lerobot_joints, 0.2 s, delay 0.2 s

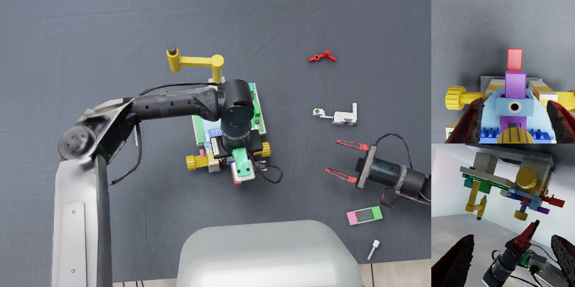R joints -4 102 -62 119 -24 4, 345 -266 145, 47 86 -20, -87 40 -30, 63. L joints -35 175 -86 -6 88 86, 363 -22 165, -24 -3 -97, -8 100 -1, 55. Camera 169 47 1035, 26 -3 -97, -10 -99 0
{"right_j1.pos": -4.0, "right_j2.pos": 102.1, "right_j3.pos": -62.4, "right_j4.pos": 119.4, "right_j5.pos": -24.5, "right_j6.pos": 4.3, "right_grip.pos": 63, "left_j1.pos": -34.7, "left_j2.pos": 175.0, "left_j3.pos": -86.5, "left_j4.pos": -6.0, "left_j5.pos": 87.7, "left_j6.pos": 85.8, "left_grip.pos": 55}

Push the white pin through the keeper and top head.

{"right_j1.pos": -4.0, "right_j2.pos": 102.1, "right_j3.pos": -62.4, "right_j4.pos": 119.4, "right_j5.pos": -24.5, "right_j6.pos": 4.3, "right_grip.pos": 63, "left_j1.pos": -34.6, "left_j2.pos": 170.7, "left_j3.pos": -82.3, "left_j4.pos": -6.1, "left_j5.pos": 87.3, "left_j6.pos": 82.0, "left_grip.pos": 56}
